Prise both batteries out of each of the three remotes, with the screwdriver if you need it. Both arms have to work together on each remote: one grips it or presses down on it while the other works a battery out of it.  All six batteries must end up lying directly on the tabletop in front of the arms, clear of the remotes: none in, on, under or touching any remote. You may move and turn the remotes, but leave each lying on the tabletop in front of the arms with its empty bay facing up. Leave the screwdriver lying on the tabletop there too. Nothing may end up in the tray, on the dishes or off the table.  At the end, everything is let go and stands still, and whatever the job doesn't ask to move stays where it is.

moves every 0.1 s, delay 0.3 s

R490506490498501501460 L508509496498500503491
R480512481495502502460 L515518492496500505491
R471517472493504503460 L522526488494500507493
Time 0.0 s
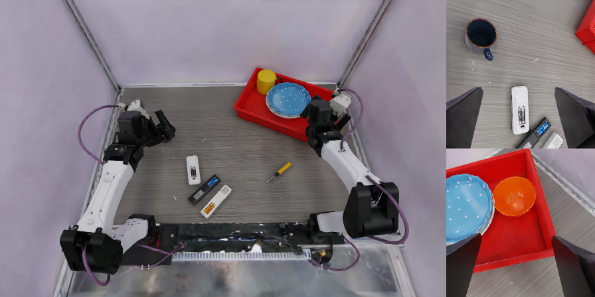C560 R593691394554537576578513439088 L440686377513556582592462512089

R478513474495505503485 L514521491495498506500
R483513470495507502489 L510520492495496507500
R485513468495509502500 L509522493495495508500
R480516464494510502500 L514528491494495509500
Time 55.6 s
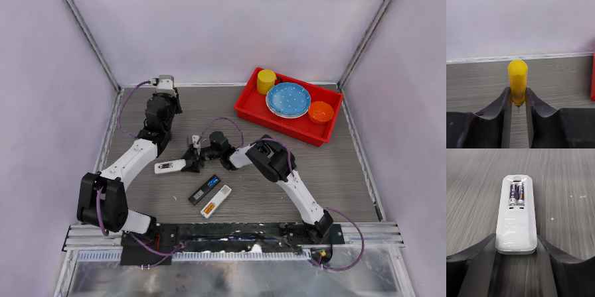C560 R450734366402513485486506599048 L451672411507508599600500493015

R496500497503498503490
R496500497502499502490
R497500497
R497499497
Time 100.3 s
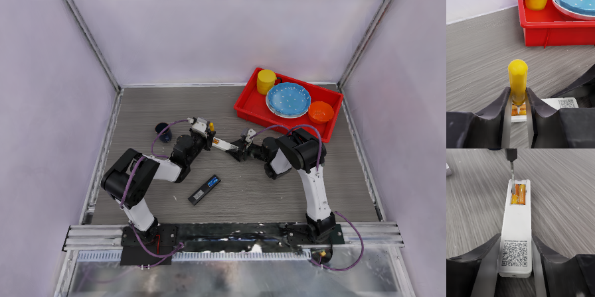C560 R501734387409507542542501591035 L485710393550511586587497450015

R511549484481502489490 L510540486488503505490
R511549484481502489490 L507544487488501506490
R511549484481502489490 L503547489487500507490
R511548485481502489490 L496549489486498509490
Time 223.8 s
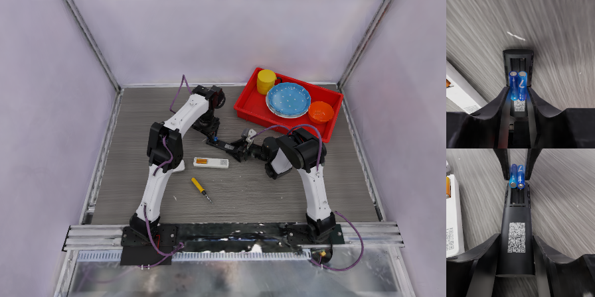C560 R501735387409508541541500591040 L483727395487599504541502591019

R509547483480501490490 L501501499500500500490
R509547483480501490490
R509547483480501490490 L501500485500500500504
R509546483480501490490 L501500470
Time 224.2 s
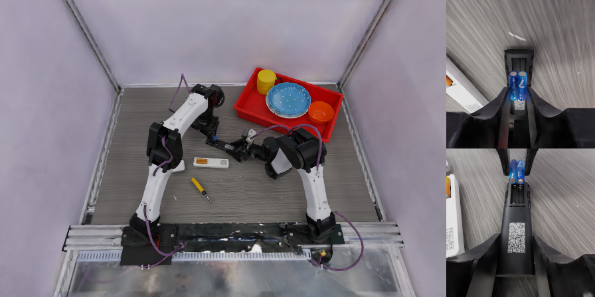C560 R501735387409508541541500591040 L482727395487599504541502591019

R509546483480501490490 L501499467
R509547483480501490490 L506487468506500497490
R509547483480501490490 L512482471509500495490
R509546483480501490490 L511486474508499496504
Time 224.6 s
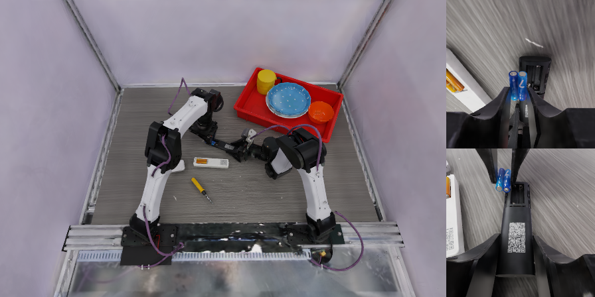C560 R501735387409508541541500591040 L479731388483599498541509591019

R509547483480501490490 L510489472507498497500
R509547483480501490490 L509493470506497497500
R509546483480501490490 L506496472505497497490
R509546483480501490490 L507493469505498497490
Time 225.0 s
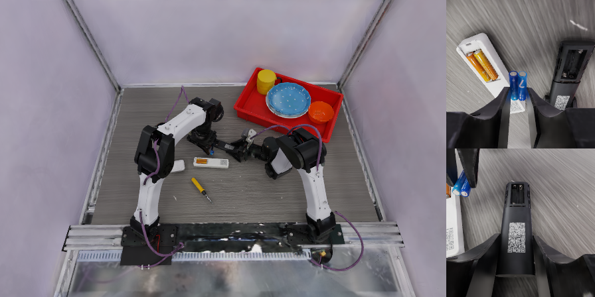C560 R501735387409508541541500591040 L479728377484599500542507590019

R509546483480501490490 L508492468506498497504
R509547483480501490490 L507494471505498497500
R509547483480501490490 L507495466504498497500
R509547483480501490490 L506497469504497497490
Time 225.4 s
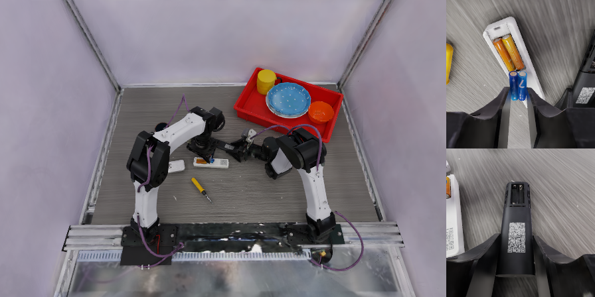C560 R501735387409508541541500591040 L479728367484599501542506590019

R509547483480501490490 L505499470503497498490
R509547483480501490490 L505506477503497498504
R509546483480501490490 L506511486503497497500
R509547483480501490490 L505516491503497497500
